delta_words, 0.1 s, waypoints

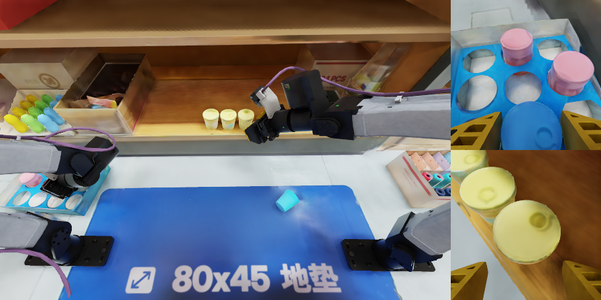R 81 402 400, -62 61 50, 63 0 77, 59. L -495 494 270, -83 51 22, 25 -1 97, 46. Camera 555, -1 80 60, 100 1 0

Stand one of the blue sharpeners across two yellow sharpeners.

R right 45 up 18 near 30 tipnear 4 cw 14 tipright 3 open 1 L right 7 up 58 near 3 tipaway 0 close 46
